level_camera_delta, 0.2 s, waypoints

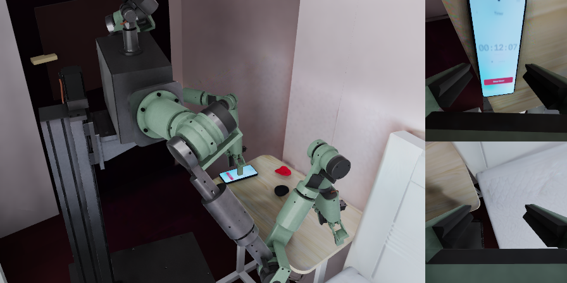R 350 1001 984, 26 96 8, 33 -1 -94, 75. L 101 1263 1618, 7 98 -16, 39 -17 -90, 75. Base. Camera 1290, 0 56 83, 100 0 0

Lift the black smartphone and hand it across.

R500500500500500500500 L501510504500498501500 B500500500
